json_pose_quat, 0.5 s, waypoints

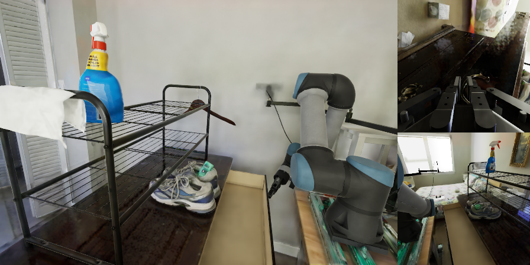R 243 -301 -121, 38 81 -44, -4 49 87, 10. Camera 308 691 447, 33 -91 -26, -94 -35 5
{"arm": {"position": [0.243, -0.301, -0.121], "rotation": [0.179, 0.083, 0.845, 0.497], "gripper": 0.010}}

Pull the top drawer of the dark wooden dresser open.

{"arm": {"position": [0.240, -0.302, -0.118], "rotation": [0.179, 0.084, 0.846, 0.496], "gripper": 0.000}}
